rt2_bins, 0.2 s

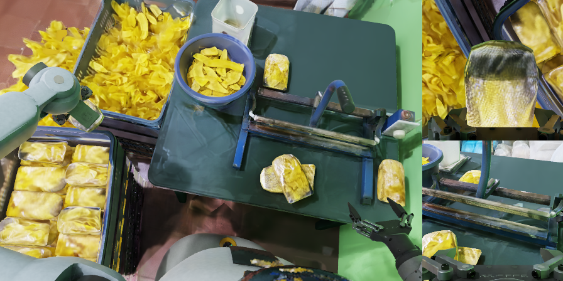R 292 -318 215, 77 24 -58, 28 -96 -3, 103. L 440 523 182, 25 32 -91, -87 49 -7, 84. Camera 110 63 1027, 33 5 -94, 16 -99 0

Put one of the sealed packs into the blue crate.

0 128 128 128 128 128 128 0 96 169 112 129 129 162 103
